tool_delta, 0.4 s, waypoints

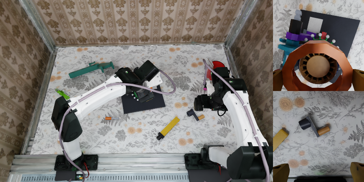R 303 798 368, -1 99 14, 100 1 1, 75. L 15 768 464, 18 87 46, 43 35 -83, 81. Camera 965, -2 87 50, 100 2 0

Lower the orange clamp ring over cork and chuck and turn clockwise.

R500500499499499500499 L496501506500501499459
